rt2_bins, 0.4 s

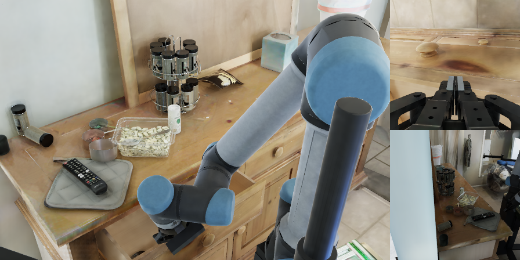R 190 227 242, 29 -35 -89, -1 93 -37, 1. Camera -471 584 1083, 70 -43 -57, -52 -86 0

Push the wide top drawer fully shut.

0 129 106 74 59 107 164 254
